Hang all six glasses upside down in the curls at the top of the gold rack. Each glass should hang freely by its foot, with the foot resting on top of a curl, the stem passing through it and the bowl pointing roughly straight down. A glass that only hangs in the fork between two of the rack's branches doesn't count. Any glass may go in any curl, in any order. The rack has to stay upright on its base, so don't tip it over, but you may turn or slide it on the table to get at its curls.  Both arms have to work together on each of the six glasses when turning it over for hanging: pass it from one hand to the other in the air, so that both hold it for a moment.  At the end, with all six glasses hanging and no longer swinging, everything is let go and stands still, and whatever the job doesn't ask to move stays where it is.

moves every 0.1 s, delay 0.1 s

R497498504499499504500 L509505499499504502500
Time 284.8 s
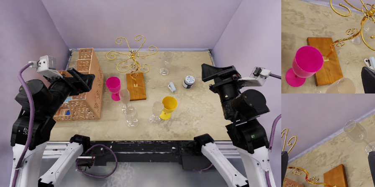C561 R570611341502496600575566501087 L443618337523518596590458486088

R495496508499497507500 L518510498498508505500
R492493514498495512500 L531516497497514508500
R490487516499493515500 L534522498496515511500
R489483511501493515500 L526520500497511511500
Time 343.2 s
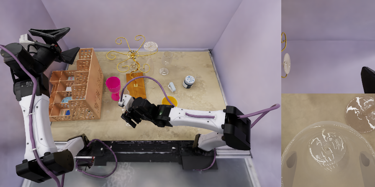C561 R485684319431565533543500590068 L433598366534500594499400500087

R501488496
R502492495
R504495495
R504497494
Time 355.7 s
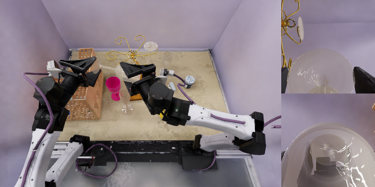C561 R486612339455499589499600500087 L455612347536498593500400498069

R509502487 L493499503
R518502476 L489499504
R526506467 L484500506
R526510472 L487500505
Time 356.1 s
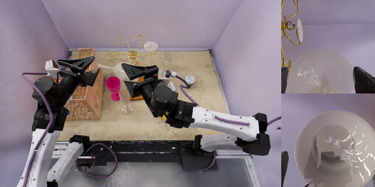C561 R488609334453497588496600501087 L453612348535497594500400497069

R526517473500502493500 L486501506500504503490
R525526474501502487500 L484501508501506505490
R520533475502501483500 L484500508502506506490
R514536482505500478500 L484498510505510512490
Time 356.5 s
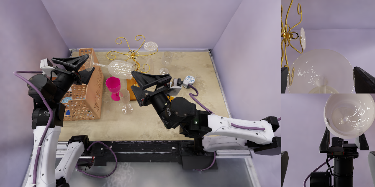C561 R497607324452495587493600503087 L446613351534499594500400499069

R508538491507500474500 L488495510508515518490
R499544498509499469500 L487493512512518523490
R492547500510497466500 L489490512514519526490
R489547502511496466500 L494491510516520527490
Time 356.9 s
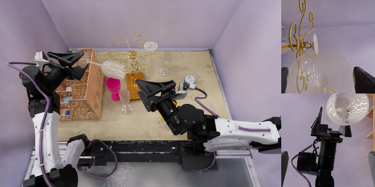C561 R501611320451496587508599509087 L439616358542502591511401498069

R487546504512495466500 L495492509517520528490
R485546507512494466500 L497491510519519528490
R483546508512493466500 L496494514520518527490
R482546509512493466500 L498499518519517526490
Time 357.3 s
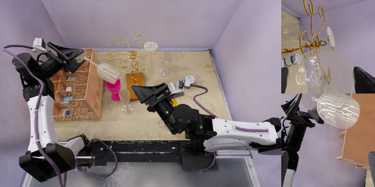C561 R499618321447499585531593521087 L437616364556503583530406483069

R482546508512492467500 L498501521519515526490
R482546509512492467500 L501501524520514525490
R483544510512492468500 L505501526521513525490
R483542510512492469500 L510502527521513524490
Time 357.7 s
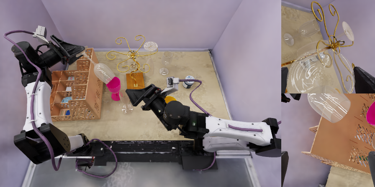C561 R495626324443504582553578533087 L435618373566504575546419464069

R484541511512492470500 L512502529521512524490
R484540511512492471500 L514501531521511523490
R485539512512492472500 L516500532521510522490
R485537512512492472500 L520499532521509522490
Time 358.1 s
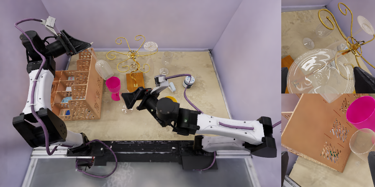C561 R490635327439510579568559545087 L439619384574505567555439444069

R486536512512492472500 L522499533521508521490
R487534513512492473500 L525497534521506521490
R487530513512492475500 L525496534520504520490
R490521511509494482500 L517497526515502515490
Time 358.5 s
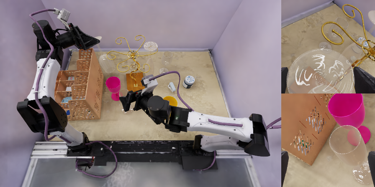C561 R487645331437518576576534555087 L448618394580506560557463427069

R490515509508494485500 L514498522513500513490
R491510508508495487500 L510499518511500512490
R491508509507496489500 L510497518511499511490
R492509509506496490500 L510496517510500510490
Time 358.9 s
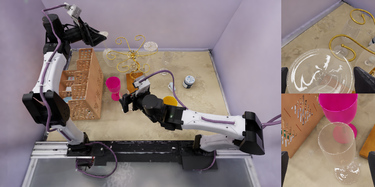C561 R485650333436523574577518561087 L454618401581507558558480421069

R493508508505497492500 L508498511507500508490
R494506507504498493500 L505498509506499507490
R494505506504498495500 L503498508505499507490
R494504506503499495500 L504497508505499506490
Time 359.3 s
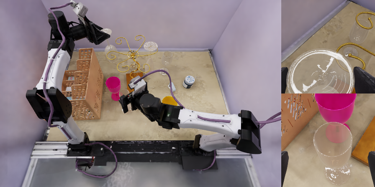C561 R484653334436525573576509564087 L458618404582507558558489419069

R495506506503499495500 L505496508505500506490
R495507506503499495500 L505498507505500506490
R495507506503499495500 L504498507504500506490
R496505506502499497500 L502498505503499505490
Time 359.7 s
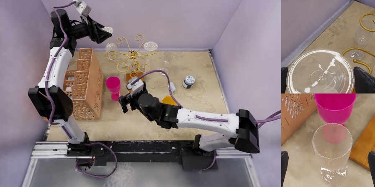C561 R483654335436526572575503566087 L460618407582507557558495418069

R496504505 L500498503502499504490
R496502505 L499498500501499503490
R496502504 L498497500
R496502504 L498497500
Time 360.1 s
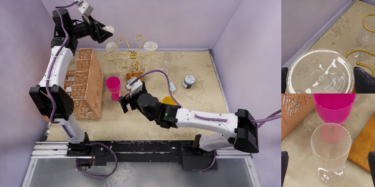C561 R483654335435526572575501567087 L460618408582508557558498418069

R496502504 L498497499
R497502503 L498498499
R498500502
R499498501
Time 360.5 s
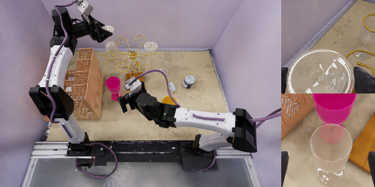C561 R482656336436526572575501566087 L460617408581509558558499418069

R500498500
hold
L500498500
L500498500
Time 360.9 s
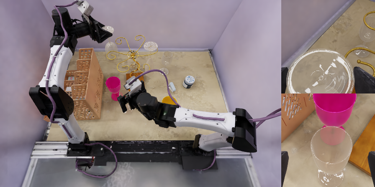C561 R482655336436526572575501566087 L460617408581510558558499419069

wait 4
L509500509500497500490
L518500517500494500490
L529501525500491500490
L535504529498489499490
L531505528498488499490
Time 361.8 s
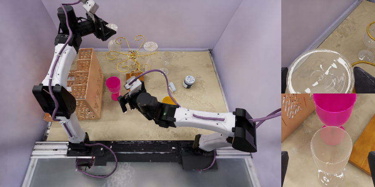C561 R482655336436526572575501566087 L466617411579510560561501420069

L528502529498486498490
L528500529499485498490
L526498527499486498490
L529500520499487498490
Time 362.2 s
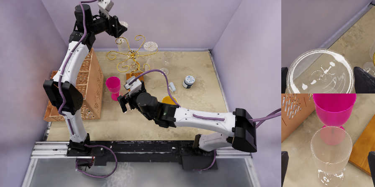C561 R482655336436526572575501566087 L478617419573510567567501426069

L530502511498488498490
L525503506498489498490
L515500496499491498490
L504498491500493498490
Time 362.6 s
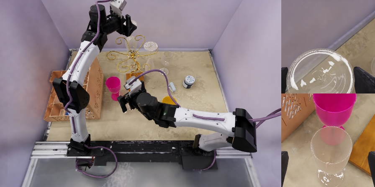C561 R482655336436526572575501566087 L490618421568510573573501431069

L497498488500495498490
L493493485501496498490
L495480484504497497490
L496472483506498496490
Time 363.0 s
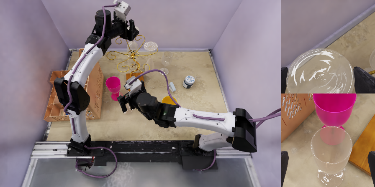C561 R482655336436526572575501566087 L491625420565516574575499434069

L498472483506498496490
L500477483505499496490
L501482483504499496490
L500484484504499497490
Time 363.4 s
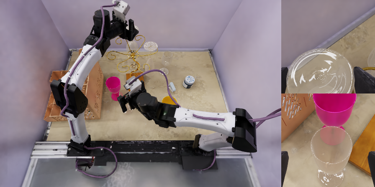C561 R482655336436526572575501566087 L491622417564514575576500435069

L499484487504499497490
L498482490504499497490
L497481492505499497490
L497482493504499497490
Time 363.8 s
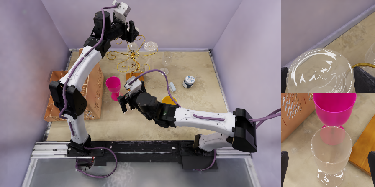C561 R482655336436526572575501566087 L491623415564515575576500435069

L497482493504499497490
L497483492504499497490
L498483493504499497490
L499487495503500497490
L500492499
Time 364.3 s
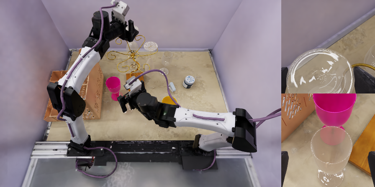C561 R482655336436526572575501566087 L490619413564511576577500436069

L501502501
L501508502
L501509502
L501508502
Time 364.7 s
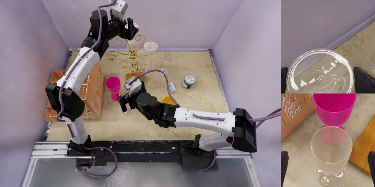C561 R482655336436526572575501566087 L490616413564508576577500436069

L501507502
L501507502
L501507502
L501507502
L501507502
L501507502
L501506502
L501506502
L500506502
L500504501
hold
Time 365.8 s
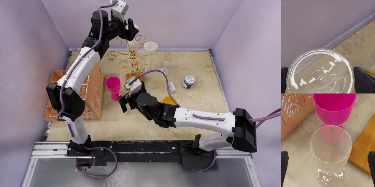C561 R482655336436526572575501566087 L490618413564510576577500436069

L500498499
L500498499
R501515503499500498500 L500497492
R502529505499500496500 L500497486501499500490
R502532505499500496500 L500497484
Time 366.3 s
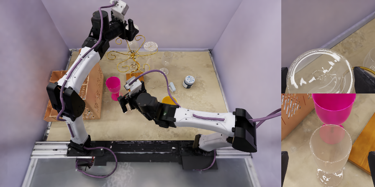C561 R483657336436527572575500566087 L491620413564511576577499436069

R495531509 L500488475503499499490
R487528512 L499473469507499498490
R482527514 L500467465508499497490
R482528514501497502500 L505469465508499497490
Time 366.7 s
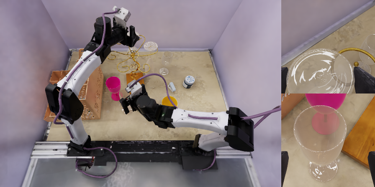C561 R484667338439531573576498565087 L491625408564516576577498436069

R482522512501497502500 L512472473507499497490
R482518511502497503500 L514477481506498497490
R483514509502497503500 L516478493506498497490
R484514508502497503500 L516478501506497497490
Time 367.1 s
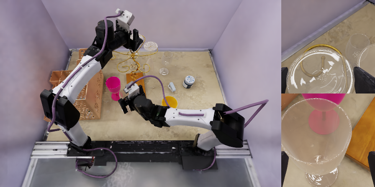C561 R482674342439531573577498564087 L497622400565514574575499434069

R488510505501497502460 L515480507505497497490
R490506503501497502460 L514482511504497497490
R490499502501497502464 L512486513503497498490
R489494503502497503486 L510490513501497498490
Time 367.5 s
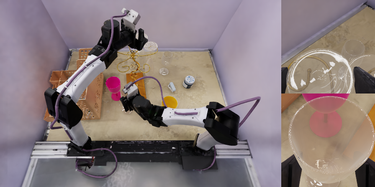C561 R480677343439530573576499565055 L503621401565513575575500434069

R488490503502497504487 L508489512502497498490
R486487503502498505487 L507488512502498498490
R487481503502498505490 L502487514502498498490
R487475504502498505490 L498485516502498498490
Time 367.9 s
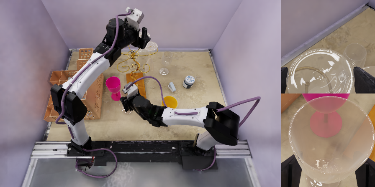C561 R480677343439530573576498565055 L506622405565514575576499435069

R487466504502498505490 L494485516502499498490
R488458503502498504490 L492486515502500498490
R490453502502498504490 L488487514503500498490
R492450501502498504490 L487488513503500498490
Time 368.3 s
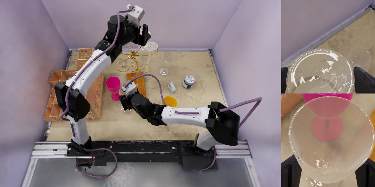C561 R479672344439530573576499565055 L505622409564514576576499436069

R494450500502498505490 L484488506503501499490
R495454499501499505490 L482486501503501499490
R495456498500500506490 L481483498505501498490
R495456497499501508490 L481482495506501498490
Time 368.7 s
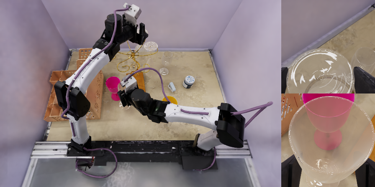C561 R478662344438528573576500565055 L502623411564514575576499435069

R496457497498503511490 L482483490506500498490
R498459497498504513490 L482478487507499498490
R498463496497505514490 L484476486508499497490
R497467494497505515490 L486480486508499498490
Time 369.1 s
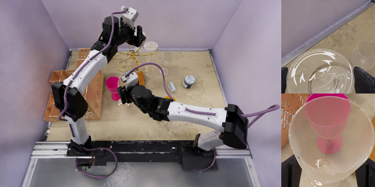C561 R479654344439527574578505562055 L500626410565516575576498435069

R495470495498504514490 L490483490508499498490
R494473496499503513490 L493486493507499498490
R494475497499503511490 L495489496506499498490
R494476498500502511490 L496492497505499499490
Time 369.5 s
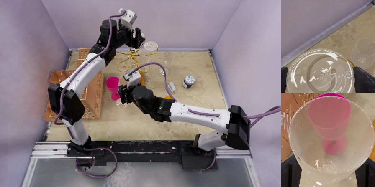C561 R480652343440526576580512559055 L498626408565513575576499435069

R494476498500502510490 L496492496504499499490
R494476498501501509490 L496495496503499499490
R494477498501500508490 L497498495
R493477498502500507490 L497499495
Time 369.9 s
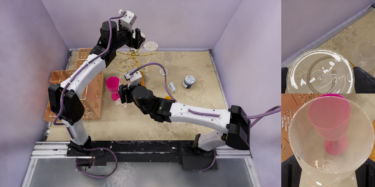C561 R480652343441525577581514557055 L498626408565510576576499435069

R493477498502500507490 L497498495
R494479499502500507490 L497498495
R496483500501500505490 L497499495
R498490501501500504490 L497499495
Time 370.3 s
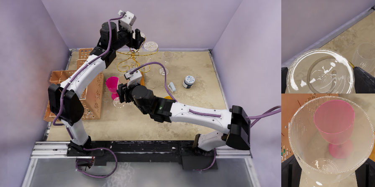C561 R478648342440522577580517557055 L498626408565509576576500435069

R498495501 L496499496
L496499496
L497498497
R500502500 L498498498
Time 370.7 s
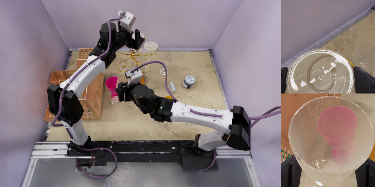C561 R478645342440520577580519557055 L498626407565509576576500435069

R500503500 L499498498
R500503500 L499498499
R500504500 L500498499
R500504500 L500498500
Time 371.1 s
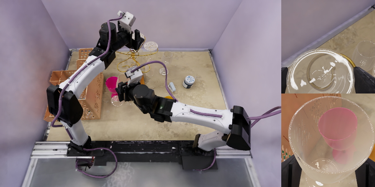C561 R478645342440519577580519557055 L498626407564510576576500435069

R500504500 L500498501
R500504500 L499498501
R500504500 L500498501
R500504500 L500498500
R500504500 L500498500
R500504500 L500498500
R500504500
R500504500
R500504500
R500504500
R500503500
R500502500
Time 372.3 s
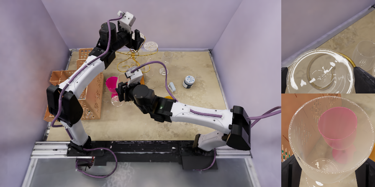C561 R478645342440520577580519557055 L498626406564510576576500435069

hold
hold
L500498500500500500519
L500498500500500500519
L500498500500500500517
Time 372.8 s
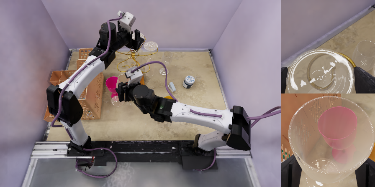C561 R478645342440520577580519557055 L498626407564510576576500435078

hold
hold
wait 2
R501498499498501503490 L499493500
R502495498497503506490 L499488499
